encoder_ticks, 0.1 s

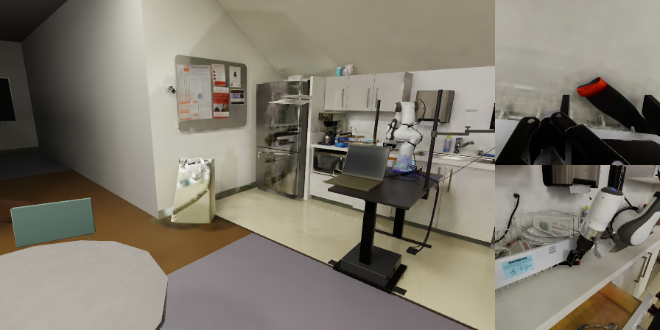R joints 29 23 -1 -127 -38 170 51, 552 313 17, 38 8 -92, -20 98 0, 75. Camera -3007 -694 587, 71 67 -23, 69 -73 0
2374,2308,2034,608,1621,3983,2625,75

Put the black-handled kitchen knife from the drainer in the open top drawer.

2377,2312,2032,611,1619,3984,2629,74
